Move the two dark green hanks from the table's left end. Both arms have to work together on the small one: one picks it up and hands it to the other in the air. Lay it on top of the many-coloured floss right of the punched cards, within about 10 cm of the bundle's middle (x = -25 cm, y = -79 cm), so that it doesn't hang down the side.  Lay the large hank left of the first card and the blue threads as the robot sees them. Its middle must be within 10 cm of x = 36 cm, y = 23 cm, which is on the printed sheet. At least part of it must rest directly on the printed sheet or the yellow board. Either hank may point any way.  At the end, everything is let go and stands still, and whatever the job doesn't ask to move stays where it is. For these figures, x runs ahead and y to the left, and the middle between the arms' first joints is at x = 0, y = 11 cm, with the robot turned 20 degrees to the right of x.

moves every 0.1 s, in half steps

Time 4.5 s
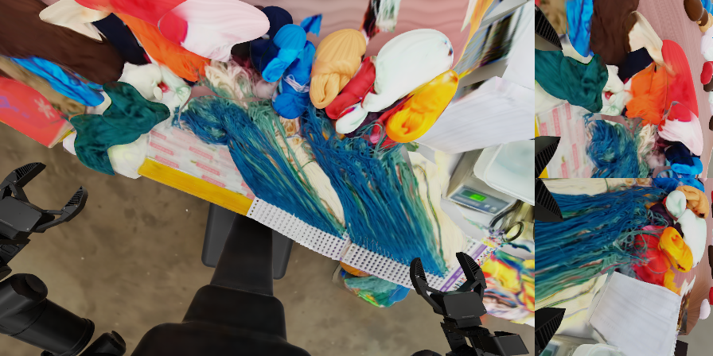C604 R601630174488558580599499516094e544611073 L386632223545558568583502444095e393611105

L496504501501498502500e500500500
L484514510501496508500e498500501
L468530518500492519500e496500501
L454542527503488527500e496498501
L447552529503488533500e496498499
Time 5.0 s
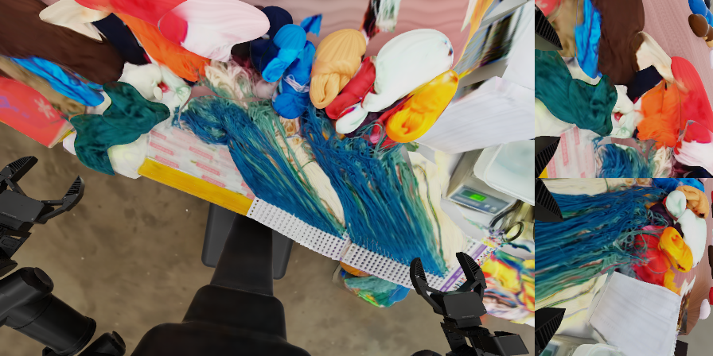C604 R601630174488558580599499516094e544611073 L379636227532562572585514450095e393611106

L441558531503488539500e494498502
L442556535508490546500e494498500
L449552535509494550500e494496500
L461548533510498554500e494496500
L479540535513504555500e494496500
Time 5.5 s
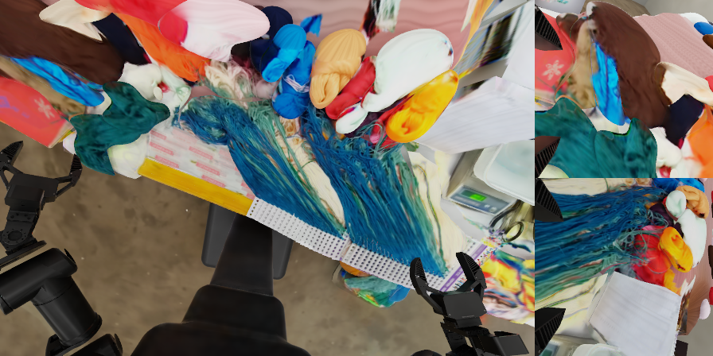C604 R601630174488558580599499516094e544611073 L362649238493559580570560462095e391611106

L506536534517512553500e494496500
L532532531518520551500e495496498
L559534524517526549500e495496498
L583530519520532544500e493496498
L605532509519536536500e495496498
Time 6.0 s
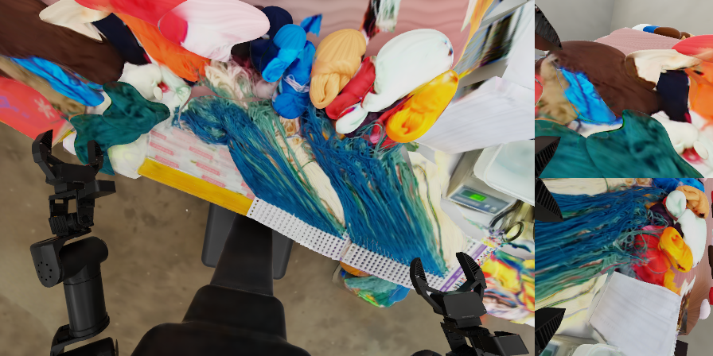C604 R601630174488558580599499516094e544611073 L374654246489536593526591468095e390610106

L617534495519538529500e495496498
L626536483517540524500e495496498
L623538471513540519500e495496498
L611534465511536513500e497496497
L592530465509528507500e497496497
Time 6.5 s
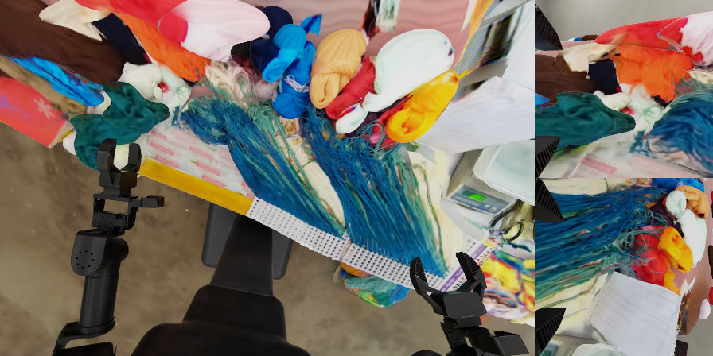C604 R601630174488558580599499516094e544611073 L404661241516520597498598480095e389609105

L568522470506522504500e497498499
L541516479501514502500e499498498
L514508491e499498498
L505502496
hold
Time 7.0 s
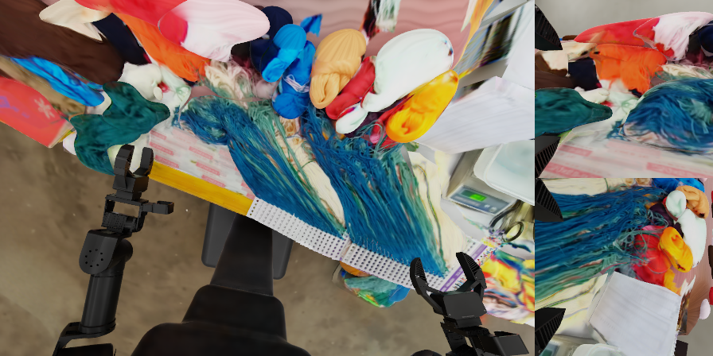C604 R601630174488558580599499516094e544611073 L411663237523519595496598481095e389609105

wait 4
L499512504500500500495
L498522507500500500495
L496526512500498500491
L496526514500498500493
L496524518500500500492e487508528
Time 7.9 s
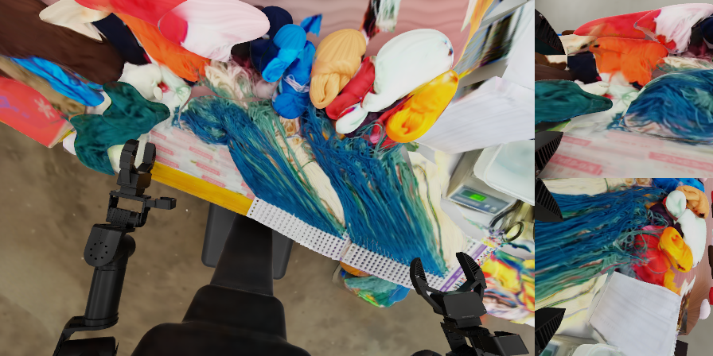C604 R601630174488558580599499516094e544611073 L411669239523519595496598481086e389611109

L497522520500500500494e484508531
L500516523500500500490
L502514523500498500492
L500510525502498499487
L502512525500500500490
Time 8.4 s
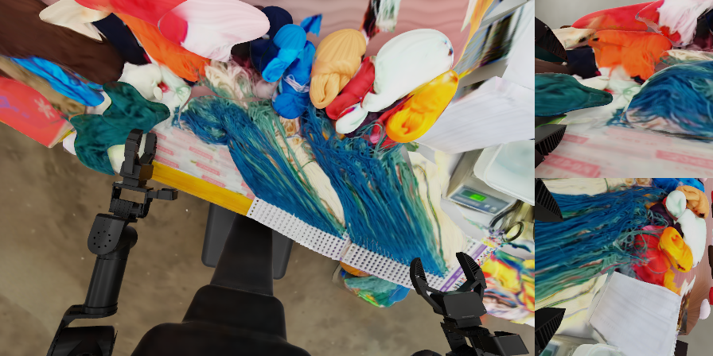C604 R601630174488558580599499516094e544611073 L411672245523519596495598481072e388614115

L502508525500500500484
L504506524500500500488
L503504516500500500474
L501502510500500500479
L499500504500500500466
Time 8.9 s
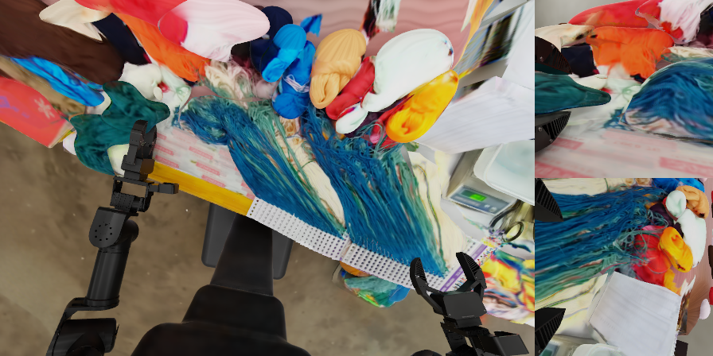C604 R601630174488558580599499516094e544611073 L412673249523519595495598481042e388616118

L499496503500500500475
L497488499500500500463
L496482495500500500473
L493464486500498500485
L492452477500498500491
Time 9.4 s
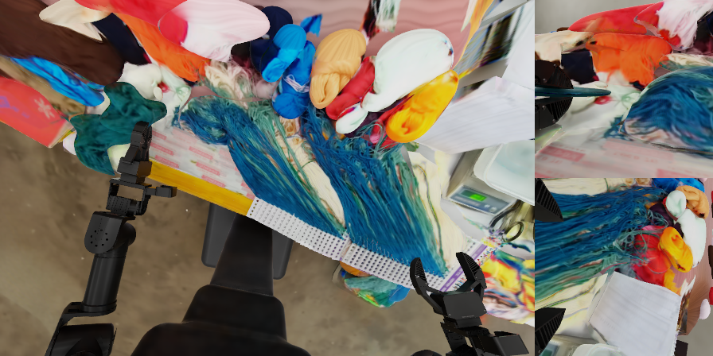C604 R601630174488558580599499516094e544611073 L412668247523519595495598481010e387614116

L514446478505506496492e478474474
L536450483508514493492e475478490
L527472493504510494492
L508494497
hold
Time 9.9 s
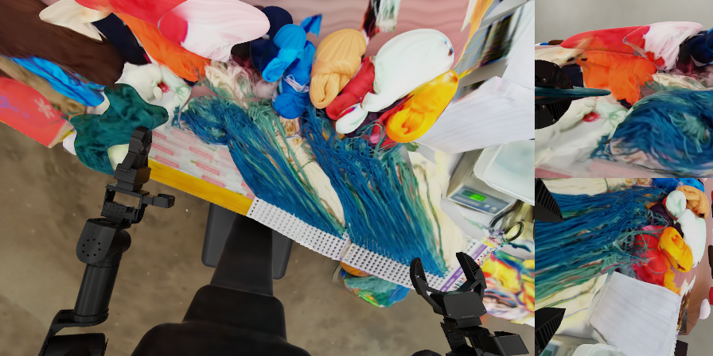C604 R601630174488558580599499516094e544611073 L416660244529515594497599485009e384610112

hold
L535468490508512493492
L567436480515526488492
L581424478516530486492
L579424478514530486492
L581424478516530486492
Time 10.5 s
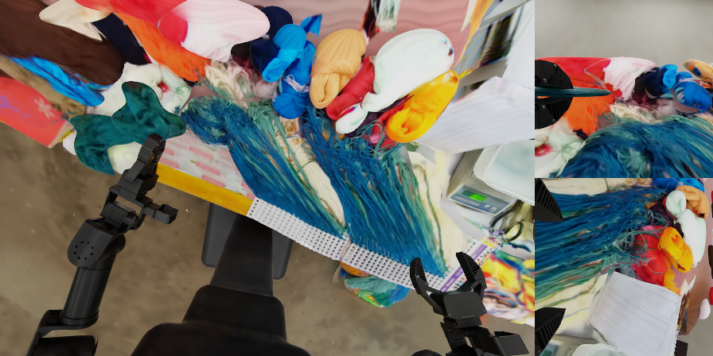C604 R601630174488558580599499516094e544611073 L434644239551499586506600497009e379607115

L581422478516530486492
L581422478516530486492
L582420479518530485492
L582422479516530486492
L582420479516530486492
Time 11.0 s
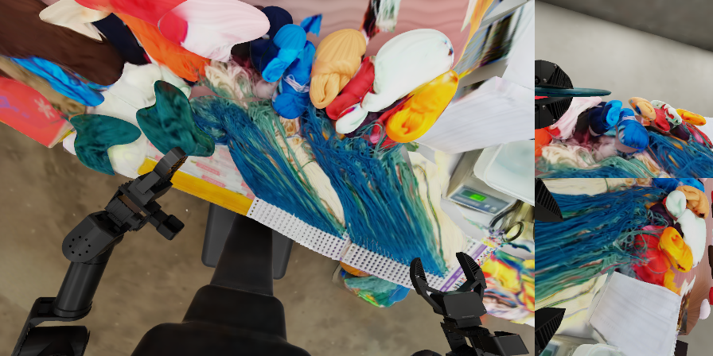C604 R601630174488558580599499516094e544611073 L455624233572480567519598508009e376608123

L581418478518530485492
L581418478518530485492
L580418480518530485492
L580418480518530485492
L547452490510516492492
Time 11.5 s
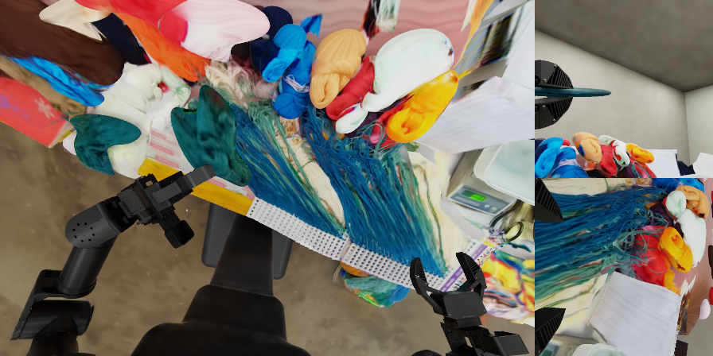C604 R601630174488558580599499516094e544611073 L474606227582464543534593514009e377612135

L513484500
hold
hold
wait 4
R499498504501498497500e501502502
R500496519504496492500e505506507
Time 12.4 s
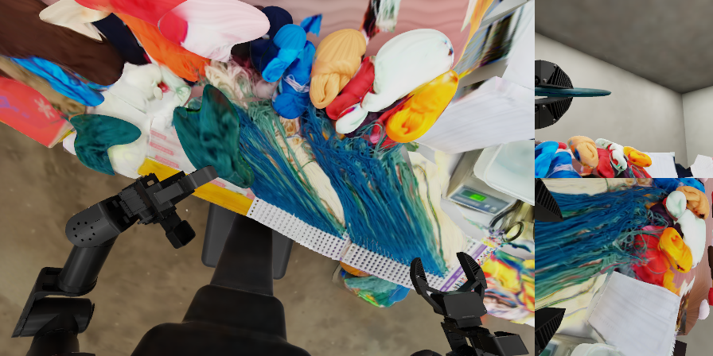C604 R601630175488558580599497517094e544612073 L476604227583462542534593515009e377613137

R498492541508492487500e510512516
R492484562512486481500e515516524
R488476579515482476500e518520534
R480468594519480470500e521524541
R467458609523476464500e523524547
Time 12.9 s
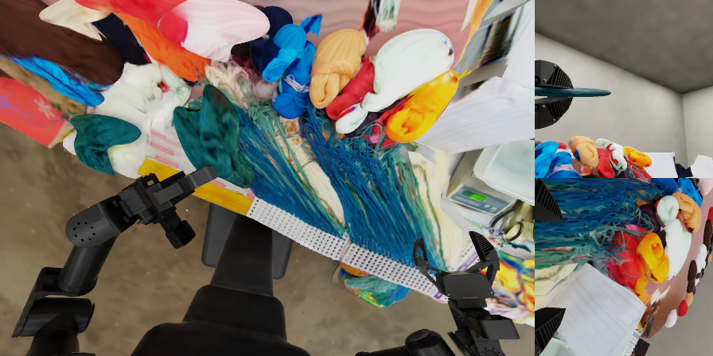C604 R599623194489550586591471528094e548616081 L476604227583462542534593515009e377613137

R450448617526470461500e527524552
R433436621530466458500e529524558
R415430619533466454500e528522562
R392424615536462453500e527518565
R371422603538458452500e528516568
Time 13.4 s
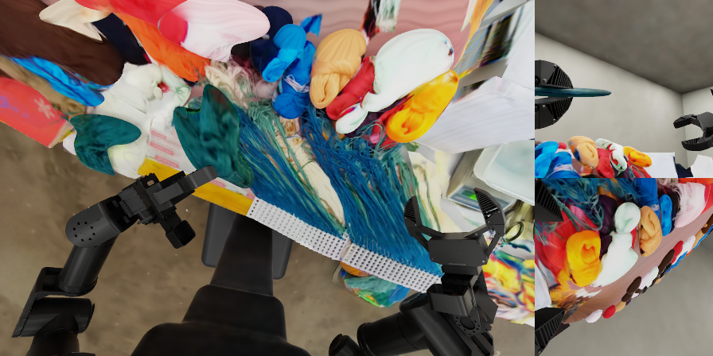C604 R577606224478530593558428537094e555621096 L476604227583462542534593515009e377613137

R355422587538456452500e528512568
R337430568538454452500e528508568
R328440548540450452500e528504567
R325456526537450455500e527500565
R330474505533450456500e526496561
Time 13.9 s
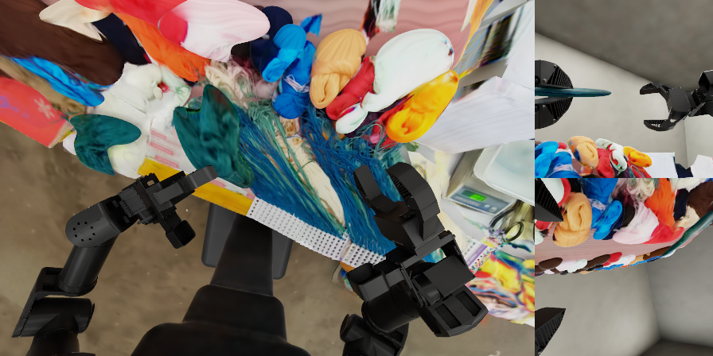C604 R539591237451514586511403522094e562623111 L476604227583462542534593515009e377613137

R335490484532450459500e524494555
R355506473529454462500e522492551
R372520463523456464500e519492546
R392528458520460467500e517490543
R414532460516466473500e515490535
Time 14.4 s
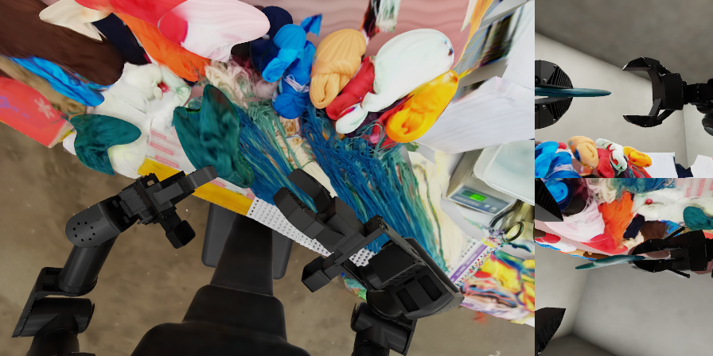C604 R502594229425517563472404493094e567621124 L476604227583462542534593515009e377613137

R436532463512472479500e512492528
R458524472507478485500e510494522
R478516485503488490500e505496515
R492506496e502498506
hold
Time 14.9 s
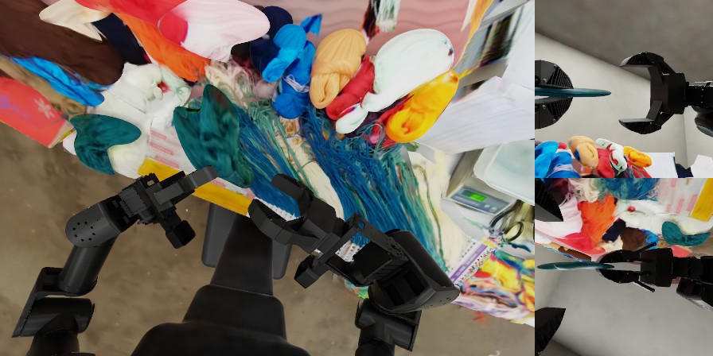C604 R493599223418523552463409483094e569620128 L476604227583462542534593515009e377613137

hold
hold
hold
R492502507500500500481
R484504514500500500482
R478504516500500500466
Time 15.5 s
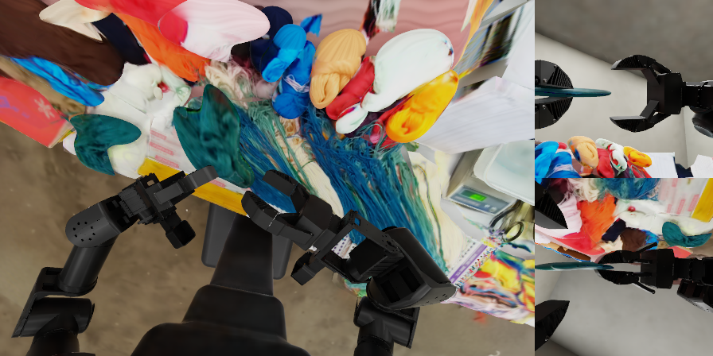C604 R490600224418524552462409482077e568620130 L476604227583462542534593515009e377613137

R479504518500500500475
R481502517501500502467
R481502517501500502477
R482502515500500500471
R484502514500500500481
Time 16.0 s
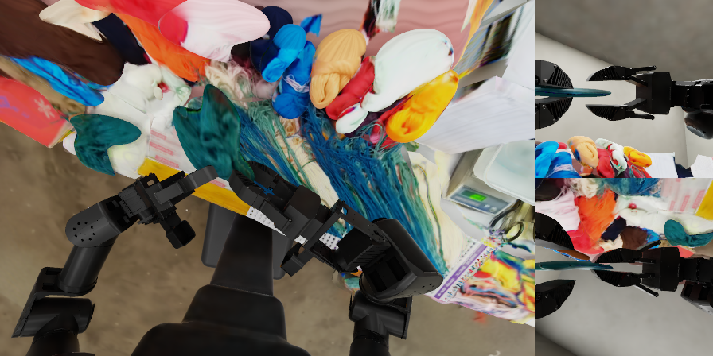C604 R486600228418524552462409482037e564621133 L476604227583462542534593515009e377613137

R490502508499500503463
R497500503499500503471e507496502
R501498502500500500483e511496500
R500502500499500498493
R500502500500500500493
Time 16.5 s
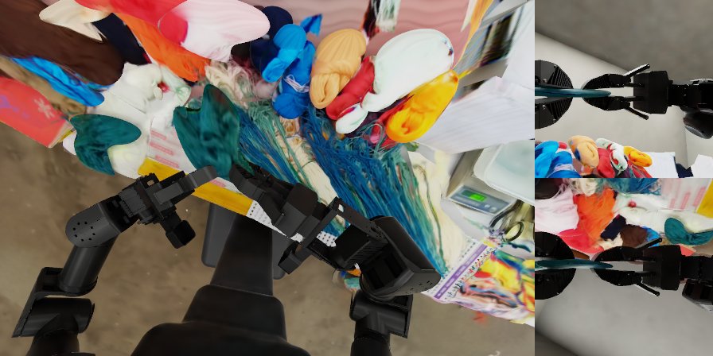C604 R485600229418523552463409482008e565620135 L476604227583463542534593515009e377613136

R502502499500500500493
R502502499 L500500500499500498522
L500500500499500498522
L500502500500500500518
L502502499500500500508
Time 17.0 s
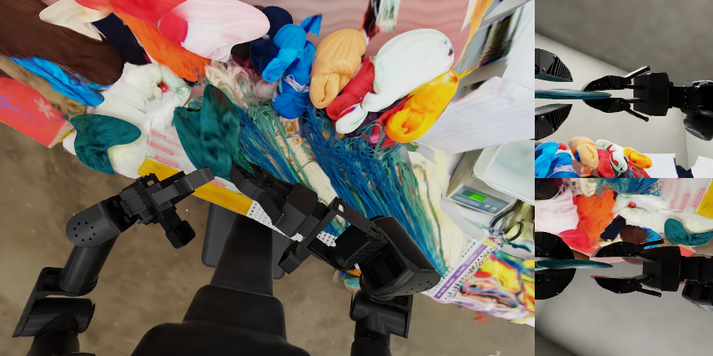C604 R485601229418524552463409482008e565620134 L476604227582462542535592515028e377613136

hold
hold
hold
hold
R506486504 L497488499500500500515
R513472508 L493476498500500500515
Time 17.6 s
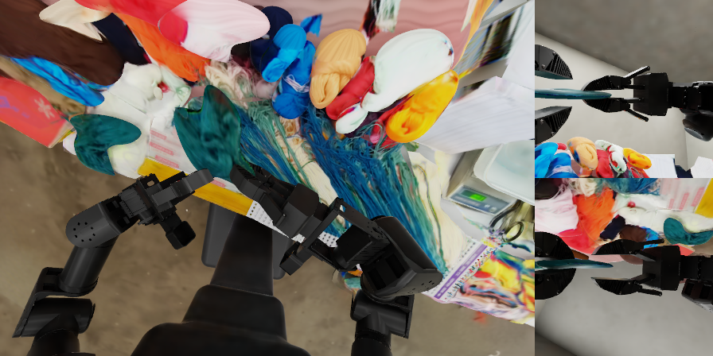C604 R485600229418524551463409483008e565620135 L476603226582462542535592515034e377613136

R522450515 L487458494500500500526
R528438518 L485448493501500502520
R519458512 L490466495503500501513
R506486506 L496490499502500499505
hold
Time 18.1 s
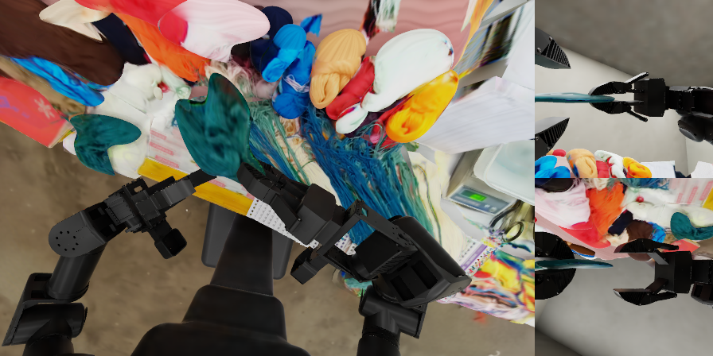C604 R490591231418523552463409482008e569617140 L474595226582462542535592515059e374610135

hold
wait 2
R505498502499502504493e499502496
R523494505495504517493e495508480
R551492512492510532493e492516458
R586492516489518546493e488520436
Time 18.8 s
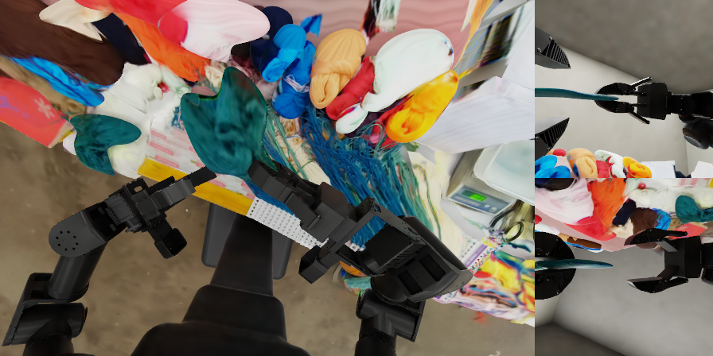C604 R497588233417511555479403486007e568619134 L474595226582462542535592515059e374610135

R625496517487526558493e484522419
R669504515489534565493e482518402
R712520499492544568493e480512390
R750536475496554565493e477504381
R774548441498562560493e476492377
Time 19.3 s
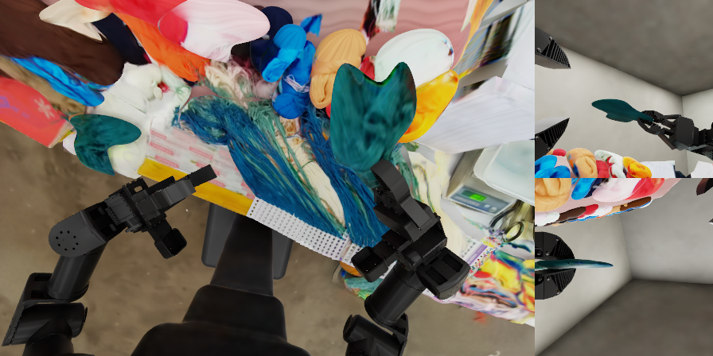C604 R541588233443473578530405489007e564622111 L474595226582462542535592515059e374610135

R788552402502566552493e476482379
R782554366504568541493e476472385
R759544338506568530493e479464393
R719528327507562521493e480460407
R673514337504552511493e482462426
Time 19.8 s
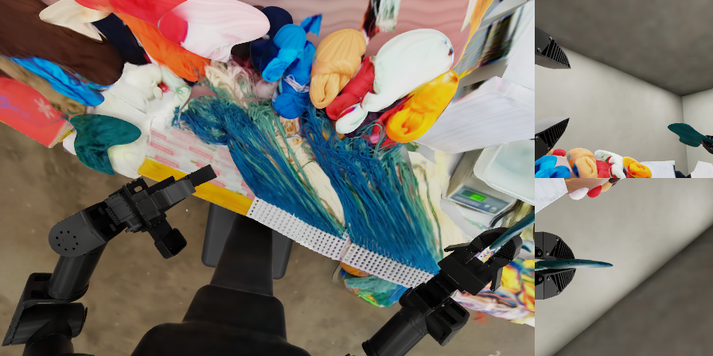C604 R614597194513455588545423454007e558614083 L474595226582462542535592515059e374610135

R623504367502540506493e487468445
R569498418503524501493e492480467
R525500468500508500493e498492488
R504500492
hold
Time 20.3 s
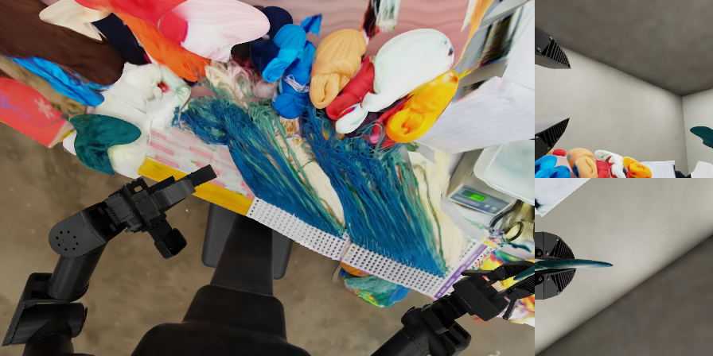C604 R627597180526454585539424447007e556611076 L474595226582462542535592515059e374610135

hold
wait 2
R512506498497504499493e501502504
R550526491487514492493e506506511
R604550476474530486493e512510521
R656566449465546485493e517514530
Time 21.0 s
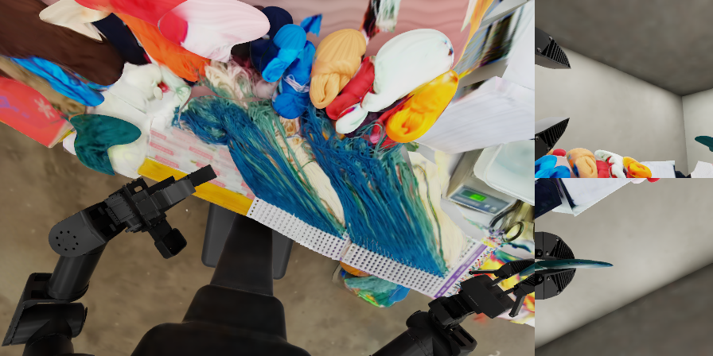C604 R641606177537465586526415455007e558612079 L474595226582462542535592515059e374610135

R693580415459556487493e521516535
R711590370458566494493e523516541
R709600328458572502493e521516541
R682612300462572511493e520514544
R643620288468570518493e519512542
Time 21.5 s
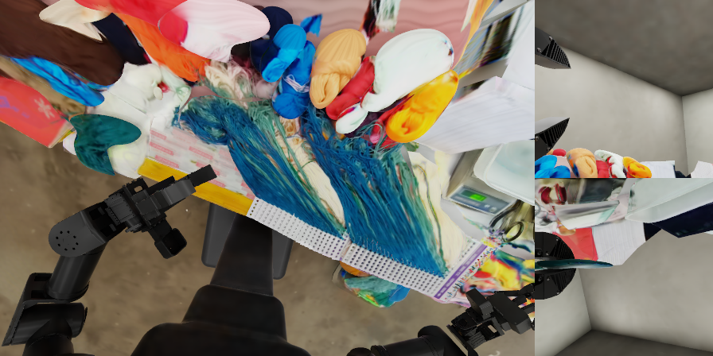C604 R691634136582498558508402485007e562616088 L474595226582462542535592515059e374610135

R598620298476562521493e516510539
R556612329483552525493e514508533
R527590374490538520493e509506525
R509556431496522512493e505504515
R503522473499510504493e503502508
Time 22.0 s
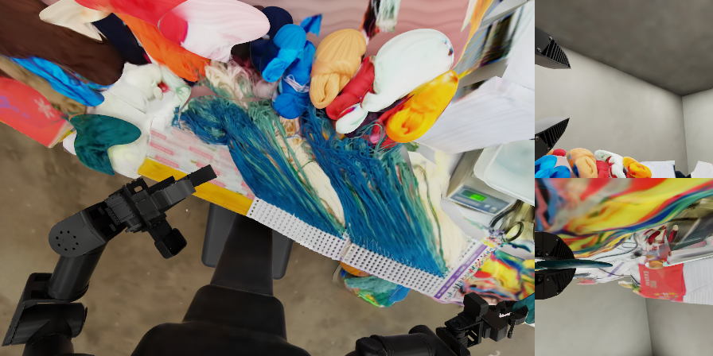C604 R701656103595518526520402493007e565617094 L474595226582462542535592515059e374610135

hold
hold
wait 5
R500512500
R500522500
R501526504
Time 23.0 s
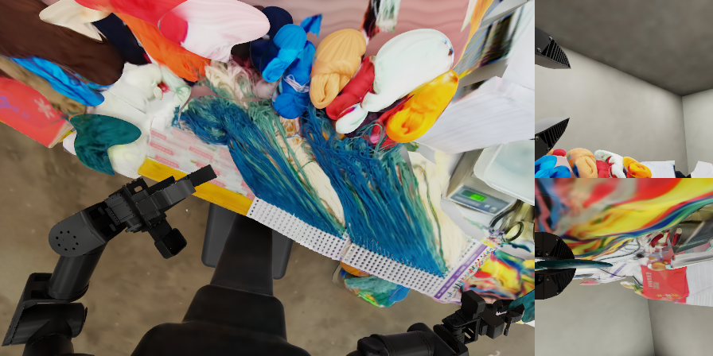C604 R701659102595518524520402492007e566617095 L474595226582462542535592515059e374610135

R501524504
R499522504
R499520504
R500510506500498500514
R501504504500498500505
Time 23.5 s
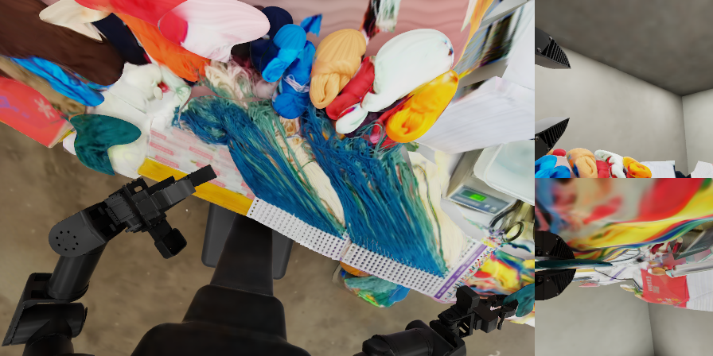C604 R701664103595518525520402492009e569616095 L474595226582462542535592515059e374610135

R497498503500498500511
R494494500500500500506
R483492495500500500509
R478492491500500500506
R473492490500500500506
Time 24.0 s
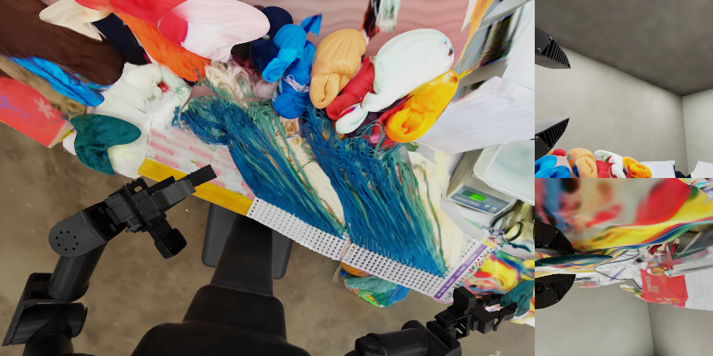C604 R698663102595518525521402492022e565617095 L474595226582462542535592515060e374610135

R474490492
R485492495
R485492495
R478490493
R483494493
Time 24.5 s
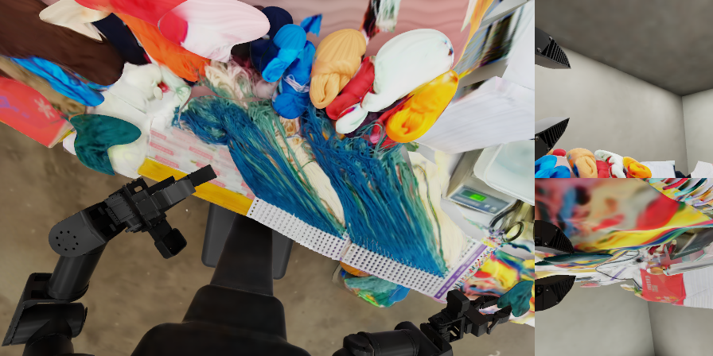C604 R693662101595518525521403491026e558620094 L474595226582462542535592515060e374610135

R483482493497498499506
R475470494497498499506
R459448487500500500518
R452426485500500500515
R447412483499500496525
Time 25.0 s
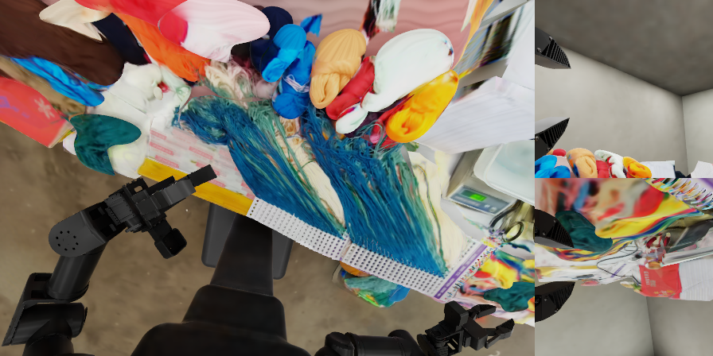C604 R683651099595519525522403492044e545622091 L474595226582462542535592515060e374610135

R445408483499500496519
R466444489497500499512e451418350
R476492504489498504500e477446412
R488504526496494501500
R498502507
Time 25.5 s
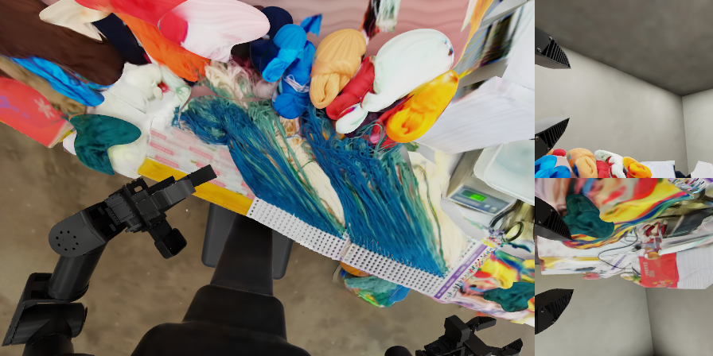C604 R677642096595518525520402492059e536613074 L474595226582462542535592515060e374610135

hold
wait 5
L488512508496496499500e498498494
L453548529489484498500e497494480
L400600554480468497500e496488463
L347652560473452497500e494482447
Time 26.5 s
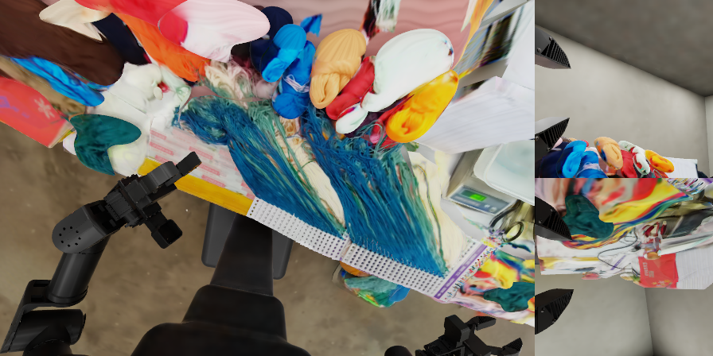C604 R677642097595518525520402492059e536613074 L464605231576463553536592513060e374609132

L298688542470442500500e492474437
L260708500469436509500e492468431
L235706452471434519500e493460426
L342622454482462515500e497474455
L344602430485464518500e497474461
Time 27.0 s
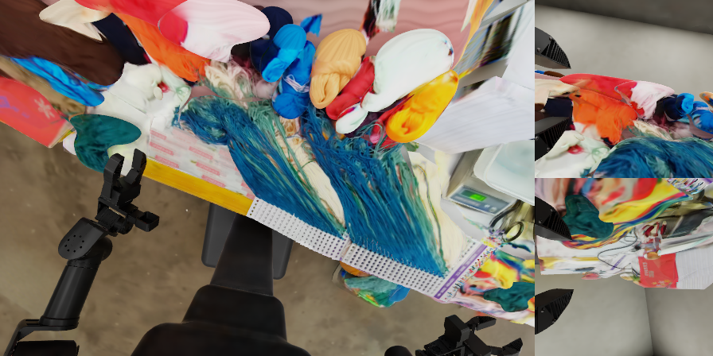C604 R677642097595518525520402492059e536613074 L407650229539483590523597509060e372601116

L292602393488454526500e496464453
L280608359482456532500e497458448
L334564378488470527500e497466463
L401532423491482518500e499480479
L463514467496492508500e500490489
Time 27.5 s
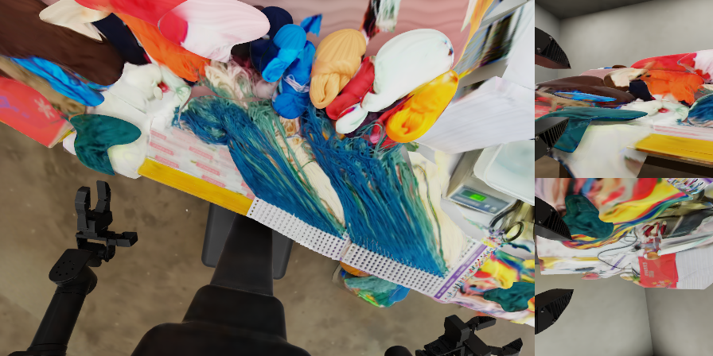C604 R677642097595518525520402492059e536613074 L368667205515496599501600504060e371594107

L490502491
hold
hold
hold
L494508502
L489518504
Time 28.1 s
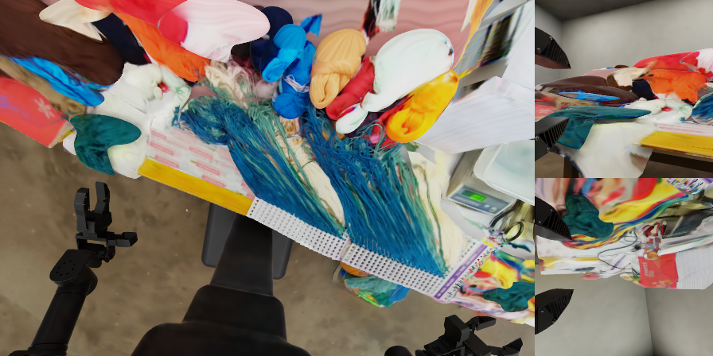C604 R677642097595518525520402492059e536613074 L366668204514496599500600504060e371595108

L487522505500500500508
L487524507498502501508
L490524508498502501508
L490522508
L493522509
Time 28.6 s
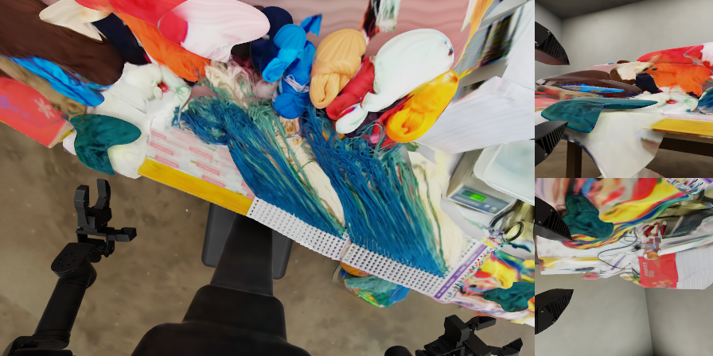C604 R677642097595518525520402492059e536613074 L363674206514497599500600503068e371599114

L491522512
L492520513
L493520515
L496518518500502500495
L497516520500502500495
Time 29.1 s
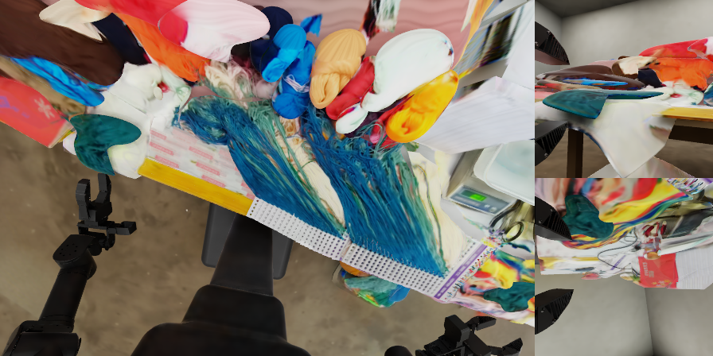C604 R677642097595518525520402492059e536613074 L361679209515497599500600503067e372604121

L497514522500502500490
L498512524500500500492
L500510525500500500486
L502508525500502500489
L504506524500502500484
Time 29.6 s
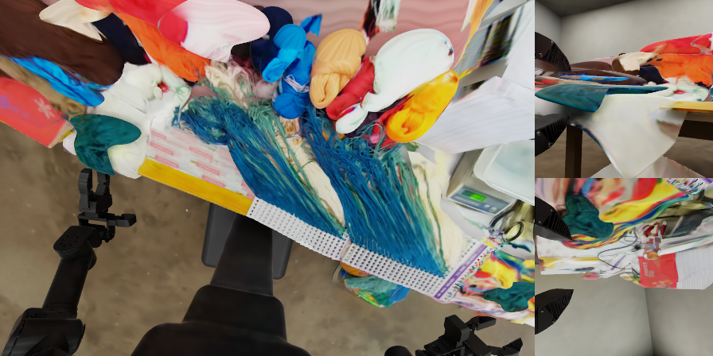C604 R677642097595518525520402492059e536613074 L360681215515497599500600503050e373608127

L503504527500500500488
L503502516500500500472
L503498503500500500477
L501496497500500500464
L499490498500500500474
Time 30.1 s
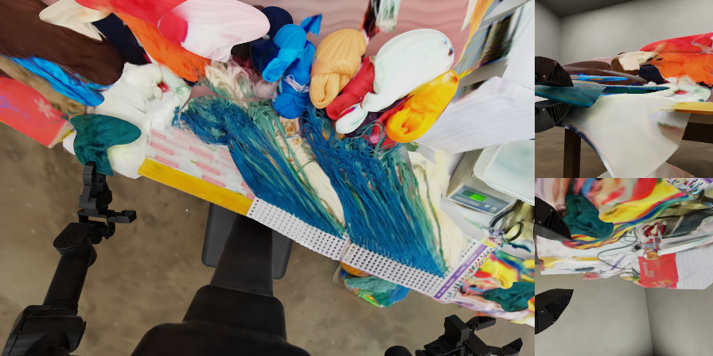C604 R677642097595518525520402492059e536613074 L361681218515496599500600504013e373607127

L502472499500500500486
L506456498500500500491
L522434490500502500491
L538422482500502500491
L550424474
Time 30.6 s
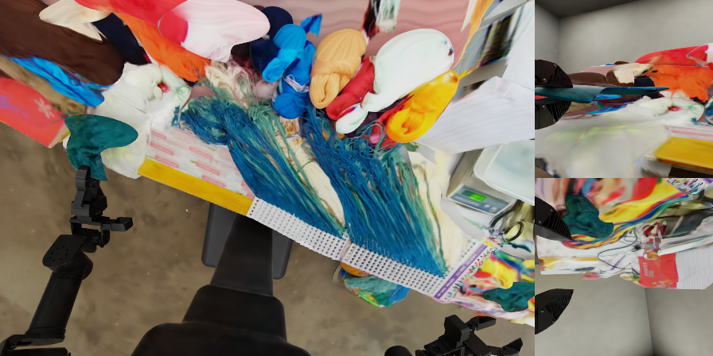C604 R677642097595518525520402492059e536613074 L366667216515497599500600503010e369597114

L559434469
L535462479
L512486492
hold
hold
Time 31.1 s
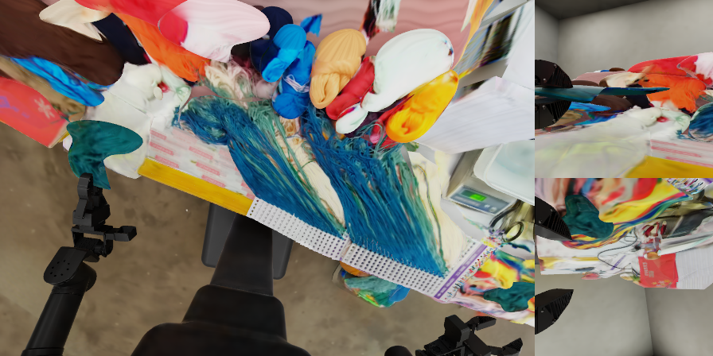C604 R677642097595518525520402492059e536613074 L372660213515497599501600503009e371592105

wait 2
L523516486e510506492
L579552455494504502492e534520475
L654580424490510501492e564534458
L698572417493512498492e579538453
L695542433500510494492e578534462
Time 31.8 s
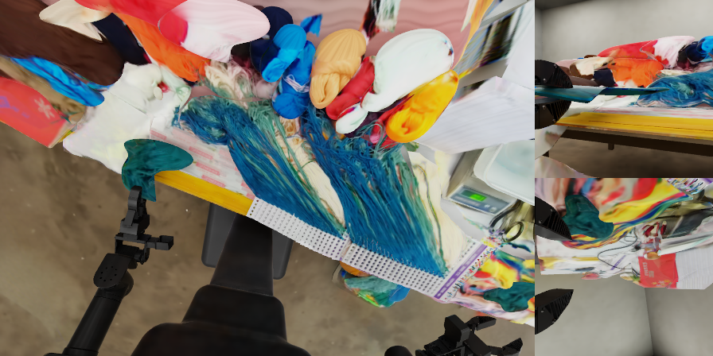C604 R677642097595518525520402492059e536613074 L403674198522502598498600499009e382597098

L637516462502506495492e554524479
L559502488e523510492
L513498500
hold
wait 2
L501510502
